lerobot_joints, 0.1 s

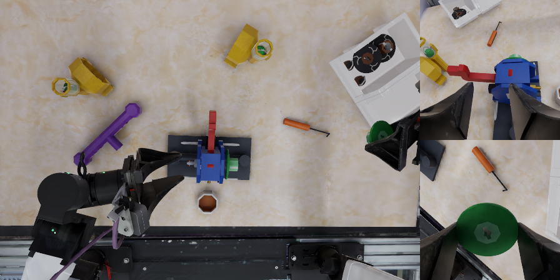R joints -19 105 100 -82 -37 -44, 338 -336 184, 23 56 -79, 47 -78 -41, 69. L joints -16 75 40 19 66 30, 281 72 207, 12 -98 -12, -96 -9 -25, 45. Camera 401 23 783, -11 -3 -99, 0 -100 3
{"right_j1.pos": -19.5, "right_j2.pos": 105.0, "right_j3.pos": 99.9, "right_j4.pos": -82.1, "right_j5.pos": -37.1, "right_j6.pos": -43.9, "right_grip.pos": 77, "left_j1.pos": -16.3, "left_j2.pos": 75.0, "left_j3.pos": 39.7, "left_j4.pos": 19.4, "left_j5.pos": 66.1, "left_j6.pos": 29.7, "left_grip.pos": 49}

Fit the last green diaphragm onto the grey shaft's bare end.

{"right_j1.pos": -17.3, "right_j2.pos": 98.8, "right_j3.pos": 97.7, "right_j4.pos": -83.4, "right_j5.pos": -41.6, "right_j6.pos": -34.4, "right_grip.pos": 32, "left_j1.pos": -17.5, "left_j2.pos": 76.7, "left_j3.pos": 41.4, "left_j4.pos": 25.3, "left_j5.pos": 65.6, "left_j6.pos": 22.7, "left_grip.pos": 50}
